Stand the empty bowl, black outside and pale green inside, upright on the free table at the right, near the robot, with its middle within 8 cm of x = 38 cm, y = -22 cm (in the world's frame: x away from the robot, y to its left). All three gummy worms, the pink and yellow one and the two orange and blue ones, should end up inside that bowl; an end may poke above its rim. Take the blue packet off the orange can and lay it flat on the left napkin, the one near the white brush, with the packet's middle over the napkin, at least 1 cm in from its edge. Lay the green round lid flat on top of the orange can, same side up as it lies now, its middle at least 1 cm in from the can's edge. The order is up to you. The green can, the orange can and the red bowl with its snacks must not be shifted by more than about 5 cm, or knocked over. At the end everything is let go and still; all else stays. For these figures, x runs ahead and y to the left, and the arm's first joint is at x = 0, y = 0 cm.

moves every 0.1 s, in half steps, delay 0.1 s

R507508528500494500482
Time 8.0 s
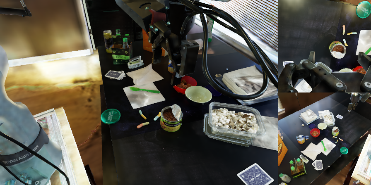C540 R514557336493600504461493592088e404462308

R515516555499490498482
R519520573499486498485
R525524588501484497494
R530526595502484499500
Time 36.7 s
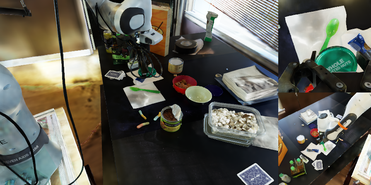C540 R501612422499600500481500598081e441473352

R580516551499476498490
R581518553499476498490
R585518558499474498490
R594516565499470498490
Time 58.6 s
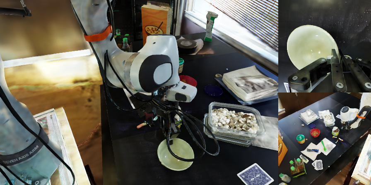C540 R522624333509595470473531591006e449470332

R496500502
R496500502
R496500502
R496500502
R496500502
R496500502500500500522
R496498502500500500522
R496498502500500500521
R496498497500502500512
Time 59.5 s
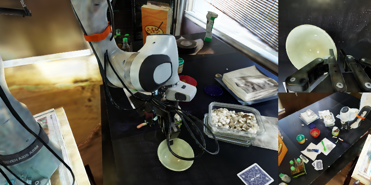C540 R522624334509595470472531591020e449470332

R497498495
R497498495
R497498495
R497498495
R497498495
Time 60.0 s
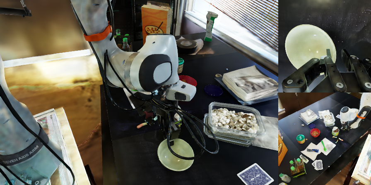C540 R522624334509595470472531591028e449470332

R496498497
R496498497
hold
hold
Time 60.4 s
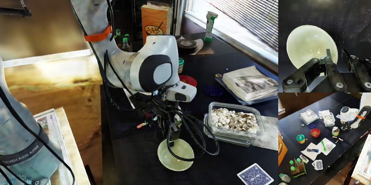C540 R522624333509595470473531591028e449470332

hold
hold
hold
hold
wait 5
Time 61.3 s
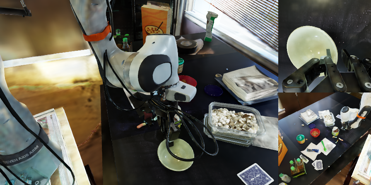C540 R521624333509595470473531591028e449469332

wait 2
R497470513
R494438523
R490430532
R483432538
R472452541506494504500
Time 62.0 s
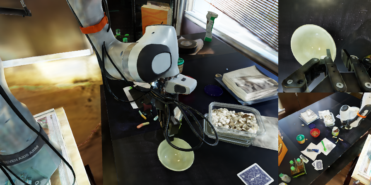C540 R521617336509595469475532591028e444467330

R462472544512490505500
R449488555518488509500
R441498564521486510500
R436502573522484509500
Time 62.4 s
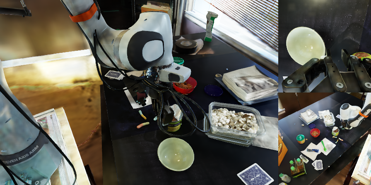C540 R515613342507596474472527592028e437465327

R437510579524482508500
R441514577526482507500
R449516571525484505500
R464524557522486504500
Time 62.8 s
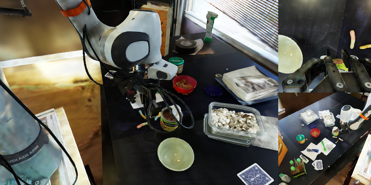C540 R504614354502599486464514592028e434463326

R477528543519488502500
R489528530514490502500
R499532521512492501500
R505536515509492500500
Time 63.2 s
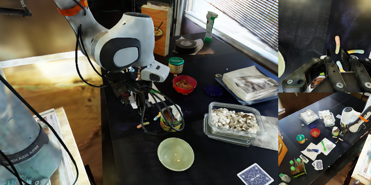C540 R499617359500600493461506592028e433463327

R511538512508492498500
R513538509508492498500
R514538506506494499500
R516536505506494499500
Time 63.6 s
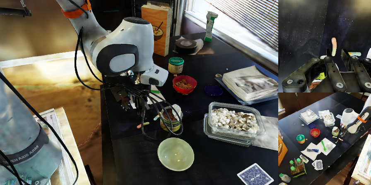C540 R498620361499600497459502591028e436464329

R517536503505494497500
R519528502505496497500
R520524499503496496500
R520518499
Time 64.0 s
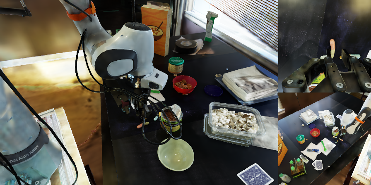C540 R497623361498600499458500591028e438465331

R522514500
R522512500
R522512500
R518512500
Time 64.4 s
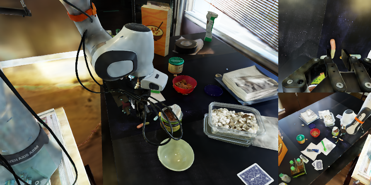C540 R498623361499600499457500590028e438466332

R513510500
R511506503
R509502504
R505500504
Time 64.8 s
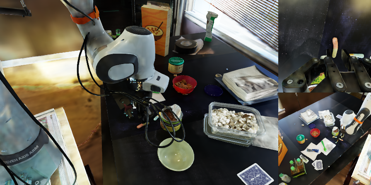C540 R500625361500600500457500590028e440466333

hold
hold
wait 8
R494514501
R489528501
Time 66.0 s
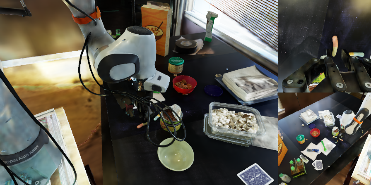C540 R500625361500600500457500590028e441467334

R489532501
R491538500
R495538498
R497536499
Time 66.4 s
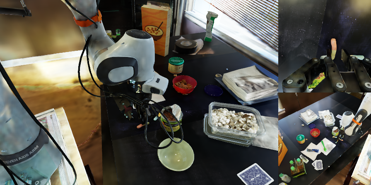C540 R499629362499600500457500590028e444468336

R499532498500496500500
R502530499
R504526500
R507522501
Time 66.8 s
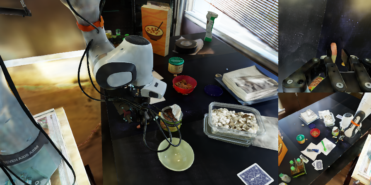C540 R498632362499600500456500590028e446470338

R508520503
R510516502
R510514502
R510512502
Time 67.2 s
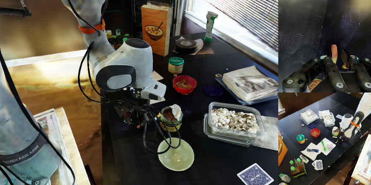C540 R497634361499600500456500590028e448471339

R510510502
R508508503
R508508503
R507506501
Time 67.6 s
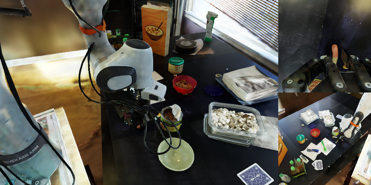C540 R498634361499600500456500590028e449471339

R505506502
R503504501
hold
hold
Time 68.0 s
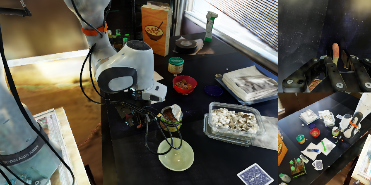C540 R499635362499600500456500590028e450472340

hold
hold
R500498500500500500472
R500498500500500500472
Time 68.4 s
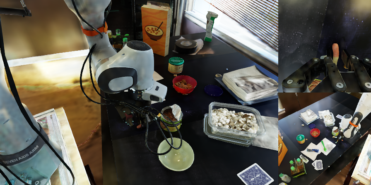C540 R499636362499600500456500590026e450472340

R500498500500500500475
R500498500500500500484
R500498500500500500493
R500498500500500500493
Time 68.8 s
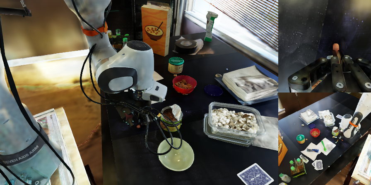C540 R499635362499600500456500590006e450472339

R500498500500500500493
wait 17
R497460499
R497422499
R500392491
R499374485
R502390468500512500494
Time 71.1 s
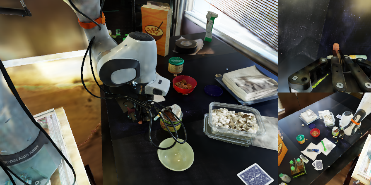C540 R501627362499600500455500589006e443468335

R503414453500520500494
R512448436500532500494
R523472421498540501494
R521490427496534502494
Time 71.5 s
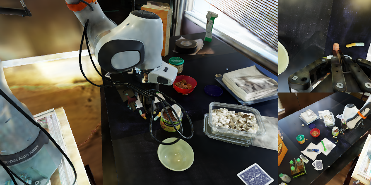C540 R505613355500600502466499594006e432463324

R526500424496536502494
R533502423496540502494
R532502434496536502494
R539502431496538502494
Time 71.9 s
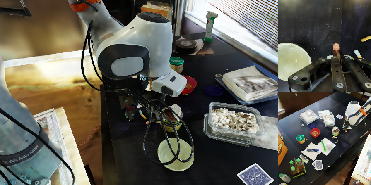C540 R509612345500600502481498598006e432463321

R546504427495540503494
R540506437495536503494
R545510430495538503494
R547514425496542505494
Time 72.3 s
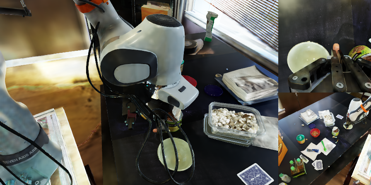C540 R515611334502600502501498600006e433463320

R542516433496536505494
R539524440496534505494
R536534448496532506494
R530550458496524506494
